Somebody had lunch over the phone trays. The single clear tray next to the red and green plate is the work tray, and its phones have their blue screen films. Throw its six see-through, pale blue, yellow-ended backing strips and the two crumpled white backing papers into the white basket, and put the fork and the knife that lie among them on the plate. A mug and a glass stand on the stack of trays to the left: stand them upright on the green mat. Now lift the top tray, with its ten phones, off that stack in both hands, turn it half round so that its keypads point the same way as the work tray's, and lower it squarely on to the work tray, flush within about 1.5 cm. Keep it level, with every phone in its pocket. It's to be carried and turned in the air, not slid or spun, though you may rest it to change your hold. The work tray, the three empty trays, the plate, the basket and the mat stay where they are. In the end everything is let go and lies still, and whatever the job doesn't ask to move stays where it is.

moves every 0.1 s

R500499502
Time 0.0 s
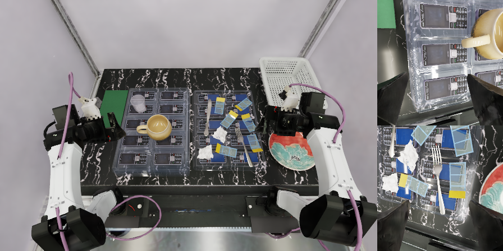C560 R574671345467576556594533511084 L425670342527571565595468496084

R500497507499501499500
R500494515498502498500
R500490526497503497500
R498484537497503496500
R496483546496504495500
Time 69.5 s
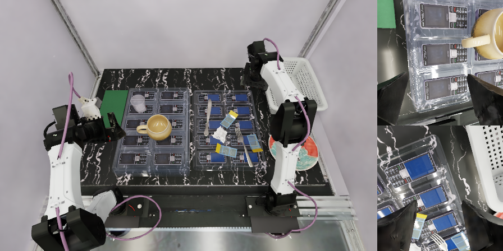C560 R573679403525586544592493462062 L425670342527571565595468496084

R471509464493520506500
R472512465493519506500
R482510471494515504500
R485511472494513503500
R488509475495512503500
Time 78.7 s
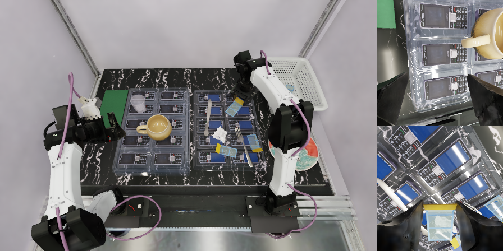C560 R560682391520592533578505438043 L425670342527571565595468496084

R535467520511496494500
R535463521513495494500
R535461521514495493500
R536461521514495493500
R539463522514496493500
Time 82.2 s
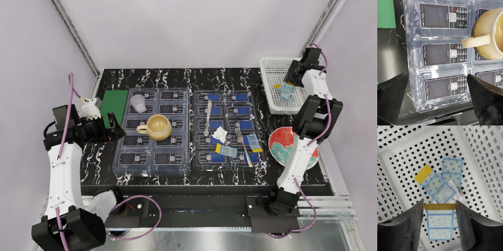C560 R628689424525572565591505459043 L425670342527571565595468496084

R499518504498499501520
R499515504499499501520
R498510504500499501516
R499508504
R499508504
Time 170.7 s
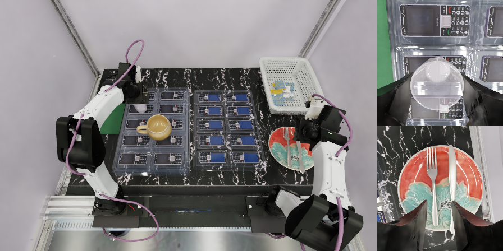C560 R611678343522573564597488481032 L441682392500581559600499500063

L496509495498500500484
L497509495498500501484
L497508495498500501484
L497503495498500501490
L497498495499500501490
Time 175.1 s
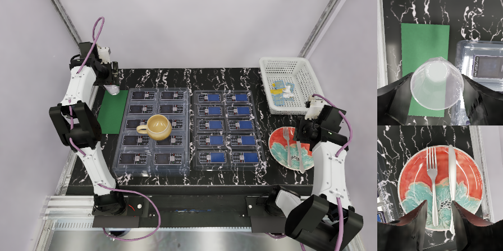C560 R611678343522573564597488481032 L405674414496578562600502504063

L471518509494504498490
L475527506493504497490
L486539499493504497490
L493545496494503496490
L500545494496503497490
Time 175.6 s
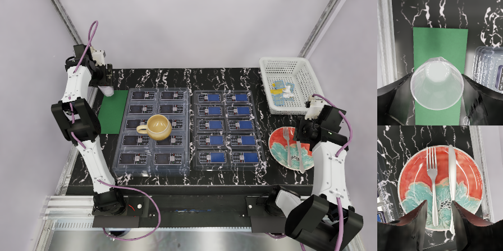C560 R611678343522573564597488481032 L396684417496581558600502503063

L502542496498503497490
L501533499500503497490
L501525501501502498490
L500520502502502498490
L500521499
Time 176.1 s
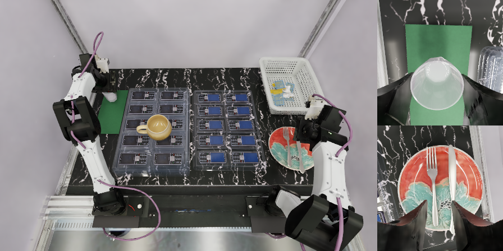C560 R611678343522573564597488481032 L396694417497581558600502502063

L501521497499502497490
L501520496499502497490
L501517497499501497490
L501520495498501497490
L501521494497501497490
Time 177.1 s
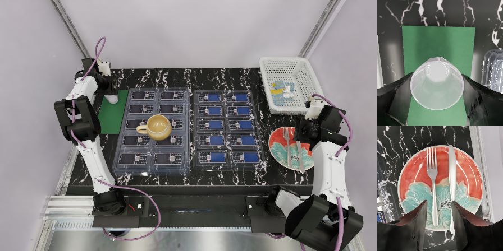C560 R611678343522573564597488481032 L396698418497580560600503502063

L502513494497501497521
L501513493497501497519
L501513492496501497500
L501512493496501498500
L501508495497501499500
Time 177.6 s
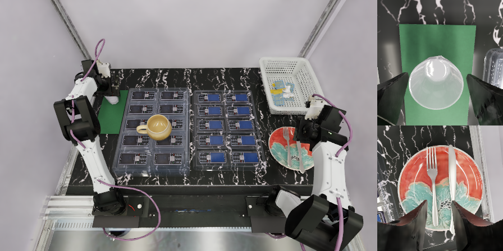C560 R611678343522573564597488481032 L396701417499581559600500501083

L502505496
L502502496
L502501497
L501500497
L501500497
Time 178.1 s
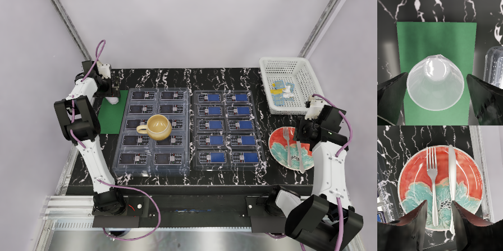C560 R611678343522573564597488481032 L396702416500581558600500500083

L501500498
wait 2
L500498500
L500498501
hold
L500498501
L500498501
L500498501
L500485502503499501500
L500471502506499501500
L499451503510499503500
L499431503514499504500
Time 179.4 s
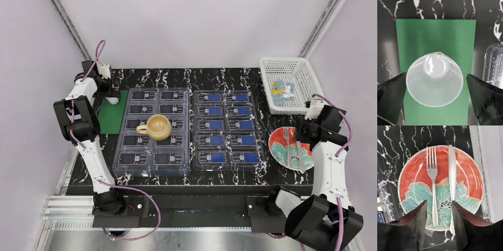C560 R611678343522573564597488481032 L396699415500581558600500500083

L499414504518499505500
L499428504515499504500
L499432502515499504500
L502439498513499503500
L504435495514499504500
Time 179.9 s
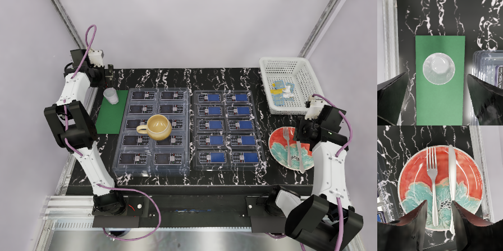C560 R611678343522573564597488481032 L396677416497571570600504500083

L514438487512503504463
L522445480509506505463
L530463475503510505473
L537480473497514505500
L539493471493515505500
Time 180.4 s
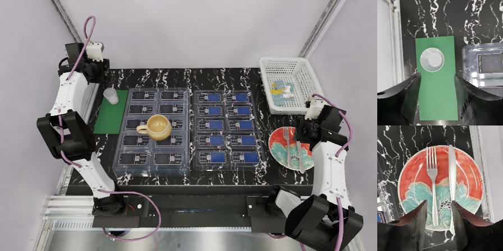C560 R611678343522573564597488481032 L404662409500567575599510492046

L539498469492515505500
L538498467492514504500
L538495466494513504500
L537492467495513505500
L537493467495513506500
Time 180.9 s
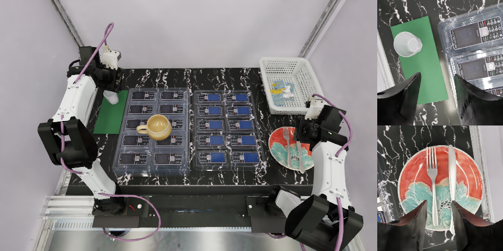C560 R611678343522573564597488481032 L419664398509575566596512474046

L536494468495514507500
L535497468495514509500
L533498467494513510500
L532498467494513510500
L530498468495512510500
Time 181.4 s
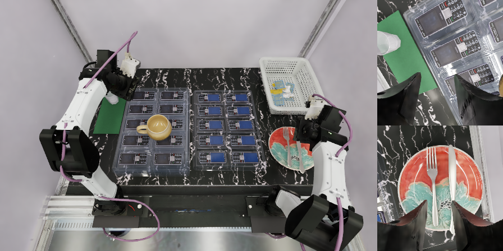C560 R611678343522573564597488481032 L435665387514581557587517454046

L529499467495512510500
L528499467495511510500
L529498468495511510500
L529499468495511510500
L526499469495510509500
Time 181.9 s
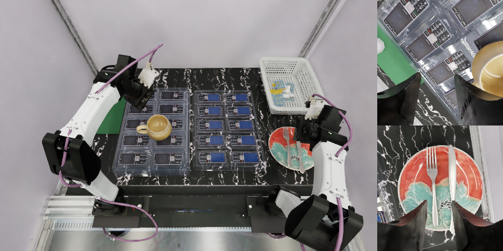C560 R611678343522573564597488481032 L449666376515586548576521438046

L516499476496506507500
L512498479497505507500
L510498481498504506500
L511497482499504506500
L511496483499504505500
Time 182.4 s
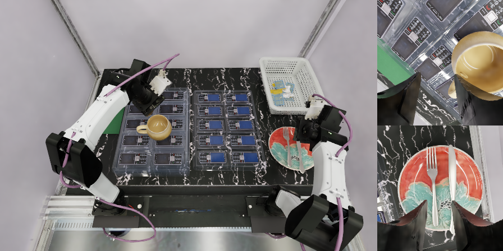C560 R611678343522573564597488481032 L457667369514590542568522430046

L506496487500502504500
L502496490500501503500
L501496491500501503500
L502496491
L504496491500501503500
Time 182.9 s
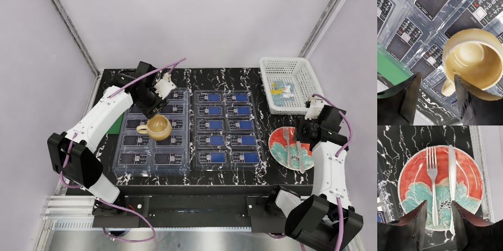C560 R611678343522573564597488481032 L459667366514591540564522427046

L505495491500501503500
L504495491500501503500
L501495494
L499494496
L498494498
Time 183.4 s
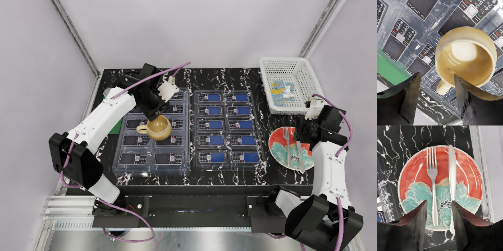C560 R611678343522573564597488481032 L461668364513592538562522425046

L498494499
L498494499
L498494499
L499494499
L500494499
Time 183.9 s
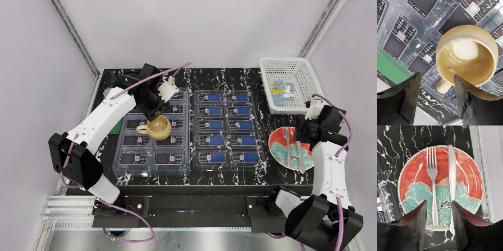C560 R611678343522573564597488481032 L461667363512592538562524425046

L500495500
L500496501
L500497502
L501498502
L501498502
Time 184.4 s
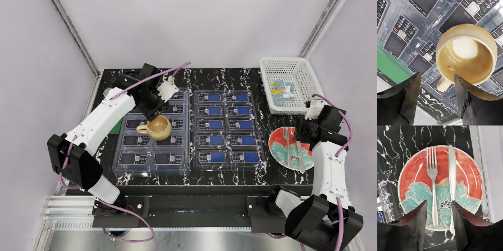C560 R611678343522573564597488481032 L461666363511591539563524426046

L501498502
hold
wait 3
L499510502
L498519505
L496529507499500500500
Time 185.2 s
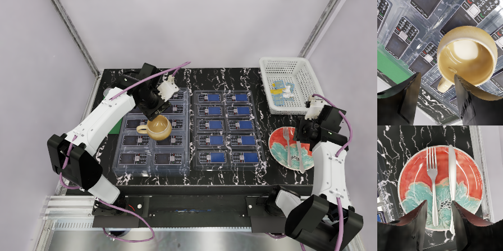C560 R611678343522573564597488481032 L461667364512591540563524426046

L495537508
L494536509
L494534511
L496531511
L496531511
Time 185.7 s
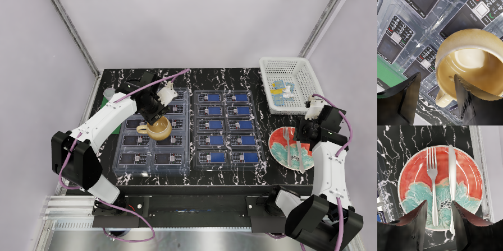C560 R611678343522573564597488481032 L459676365510591540564524427046

L497525509
L498520507
L499514504
L500512502
L499511500497501501500
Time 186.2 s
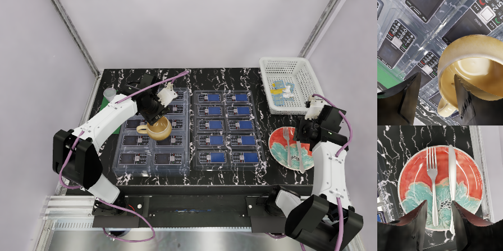C560 R611678343522573564597488481032 L459679367511591541564525427046

L499510500
L499509500498501500460
L499508500498501500460
L499507500498501500466
L498506500499501501493
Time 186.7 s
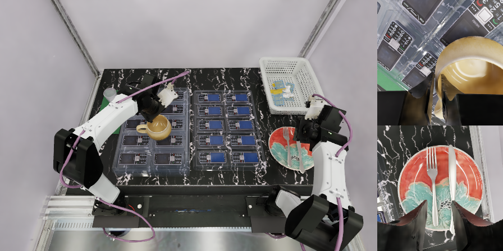C560 R611678343522573564597488481032 L459680367512591540564524427007

L497506500499500501493
L497506500499500502493
L497501500501500501493
L497496500502500500493
L497490499504500499493
L498485499505500499493
L498478500505500499493
L498471500504500499493
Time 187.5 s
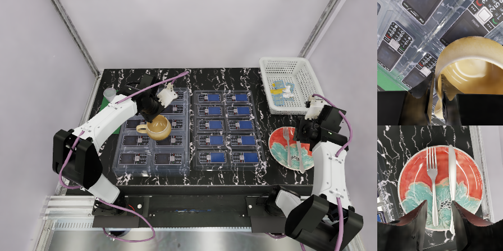C560 R611678343522573564597488481032 L459680367513591540563524426007

L498471500504500499493
L498471501504500499493
L501472502505500498493
L503473503506500498493
L504474504506499497493
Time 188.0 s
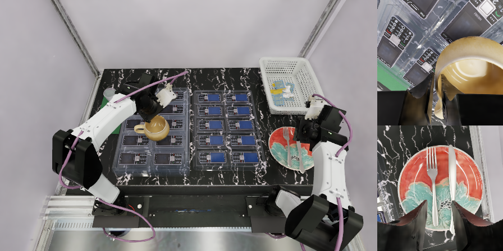C560 R611678343522573564597488481032 L458679366511592539562524426007

L504474504506499497493
L504475504506499497493
L503481502505499498493
L502488499503499498493
L502495498
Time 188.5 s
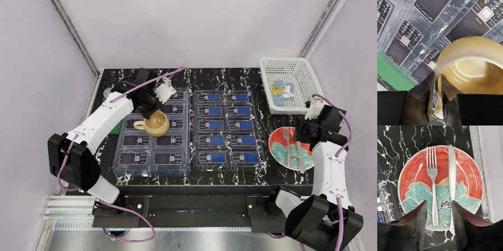C560 R611678343522573564597488481032 L458672367513589543563526427007

L502500499
L502502500
L502502500
L501502501
hold
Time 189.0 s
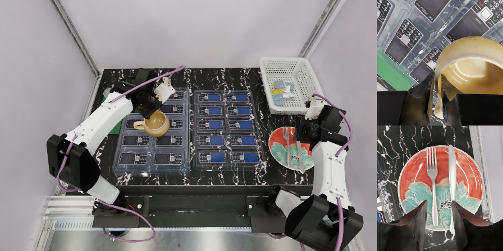C560 R611678343522573564597488481032 L458672367513589543564526428007

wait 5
L493501503
L486501506
L475501510
L464501514500501501493
L458501516
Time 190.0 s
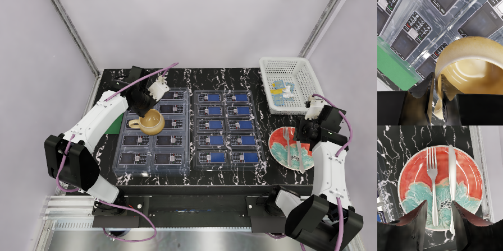C560 R611678343522573564597488481032 L450672369511589544567526430007

L458501516499504501493
L460502516499506501493
L462501517498507500493
L462503517498507500493
L462503516497507500493
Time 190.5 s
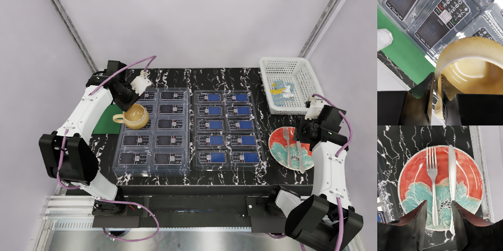C560 R611678343522573564597488481032 L433671376510589545567527431007

L462504514497507500493
L462504513496507500493
L462504513497507500493
L462505512496506499493
L462505511496506499493
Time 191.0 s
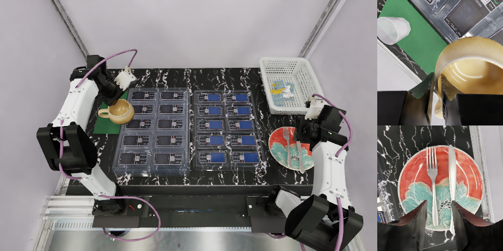C560 R611678343522573564597488481032 L416671383508589544566528431007

L463505511496506499493
L463505511496506499493
L463506511496507498493
L463506510496506498493
L463508510496506498493
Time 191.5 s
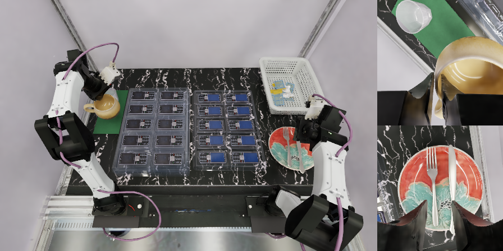C560 R611678343522573564597488481032 L399671389507590543566529430007

L467516507495506498493
L472524506495506497493
L483537501496506497493
L493544498496506496493
L500546498498505496493
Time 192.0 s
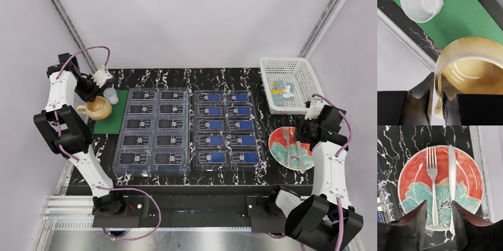C560 R611678343522573564597488481032 L389680391507591540565526428007

L503544500499505496493
L503537502500504497493
L501531502501503498493
L501528502501503498493
L502527500500503497493
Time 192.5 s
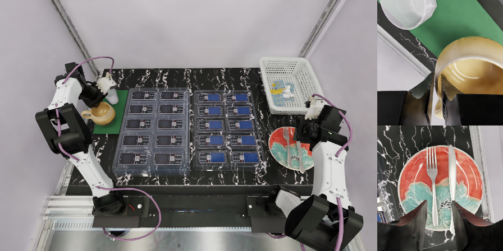C560 R611678343522573564597488481032 L389690392508591540564527428007

L502521498499503497493
L502520498499503497493
L503521497498503497493
L504523495497503496493
L504524495497503496493
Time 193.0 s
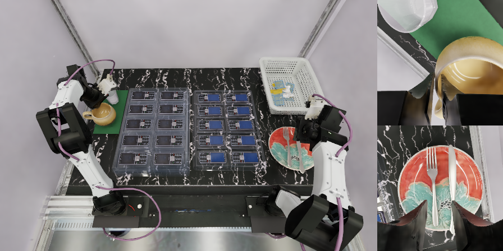C560 R611678343522573564597488481032 L389692393507591542564528428007

L504524495497503496493
L504522494497503496493
L504520494497503496493
L504518494497503496493
L504517494497503497493
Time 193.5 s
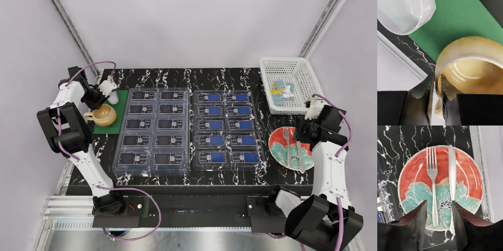C560 R611678343522573564597488481032 L389694393507591542564528428007

L504516494497503496493
L504517493497503496539
L504516493497503496539
L504516493497503496534
L504516491496503497500
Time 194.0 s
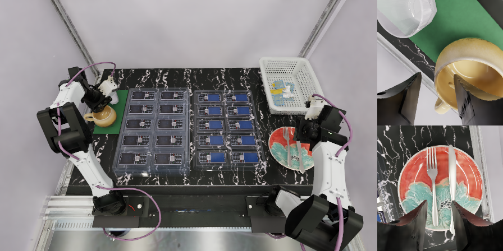C560 R611678343522573564597488481032 L389695393509590543563528428045

L503515491496502497500
L502511494496501498500
L501507496
L501503497
L501500498
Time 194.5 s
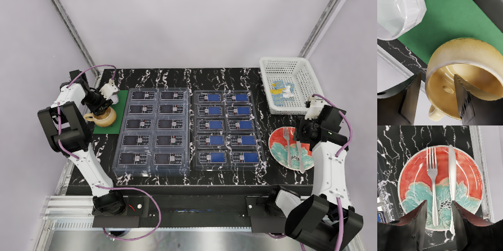C560 R611678343522573564597488481032 L390699392511591540563524426046

L501498498
L500498498
L500498499
L500497500
L500497501
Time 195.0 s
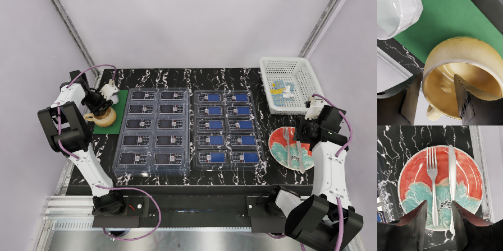C560 R611678343522573564597488481032 L390699391512592538563523426046

L499497502
L499497502
L499497502
L499497502
L499497502
L499497502
R491500500501500500482 L499486503504500502500
R482500501501500501482 L498475504506500503500
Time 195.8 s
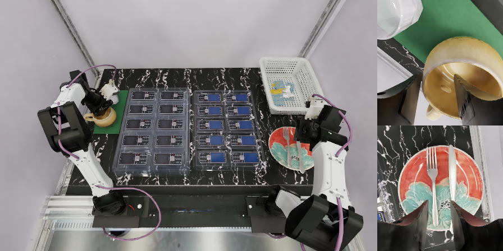C560 R611677343521573565598488482022 L390699391512592538563523426046

R473500501502499501487 L498461504510500504500
R467502500501500502500 L498447504513500505500
R471505497 L498444504514500505500
R469506497499502503500 L506450500512503504469
R466507496499503503500 L515461497508506503469
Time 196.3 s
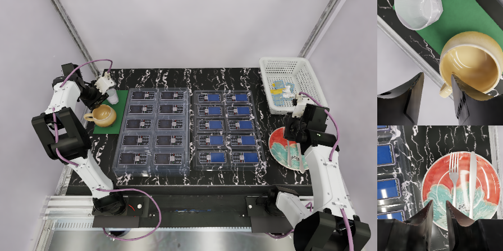C560 R597676346516571569599491487015 L390684392508587550561535429027

R462508496499503503500 L529476492502512501477
R460507496500503503500 L542486488498518499500
R462507496500504503500 L551493485495523498500
R464507496500505503500 L554497483493524497500
R464506497500506502500 L553498481493524498500
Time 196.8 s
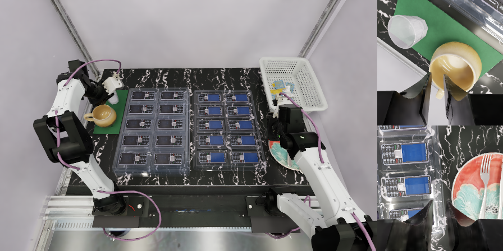C560 R579676347508570571600496493015 L403680389518588544546532417015

R465506497500506502500 L553497480493524498500
R465507499500506502500 L552496480494524498500
R466506500501506502500 L552496480494524499500
R466503503502506502500 L551496480494524499500
R465499505504506502500 L551497480493524499500
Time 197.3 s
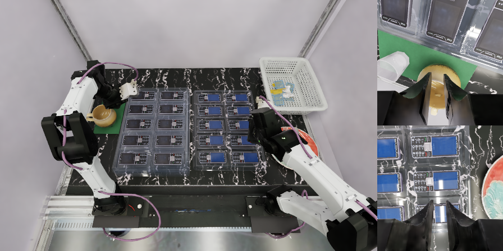C560 R562679345504572570600499496015 L421681384528591529522523405015

R463495508505506502500 L547501481493524499500
R462493510506506503500 L542506483492523499500
R461491512507506503500 L531517485490517499500
R461492512507506503500 L522526487488510499500
R460492512507505503500 L513531490487505499500
